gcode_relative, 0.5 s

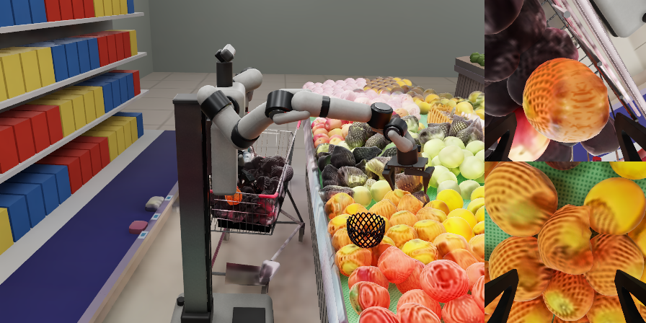R 606 -416 87, 19 7 -98, 85 -52 13, 89. L 44 401 -274, -15 3 -99, -68 -73 8, 88. Base. Camera 149 -1679 628, -3 94 -34, 100 3 0

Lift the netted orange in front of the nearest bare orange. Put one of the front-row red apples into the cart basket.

T1 G91 G1 X0.0 Y0.0 Z0.0 A0.0 B0.0 C0.0 S89.6
T2 G91 G1 X47.7 Y-7.0 Z105.8 A0.6 B-0.9 C0.7 S89.9
